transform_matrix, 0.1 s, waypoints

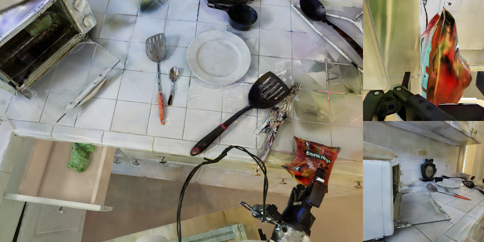R 175 -444 31, 76 -65 -1, 1 0 100, 87. Camera 150 -62 755, 33 -8 -94, -23 -97 0
matrix: 0.653 0.011 0.757 0.175 0.757 -0.001 -0.653 -0.444 -0.007 1.000 -0.009 0.031; gripper: 0.087

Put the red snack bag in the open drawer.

matrix: 0.651 0.010 0.759 0.176 0.759 -0.001 -0.651 -0.444 -0.006 1.000 -0.008 0.031; gripper: 0.062
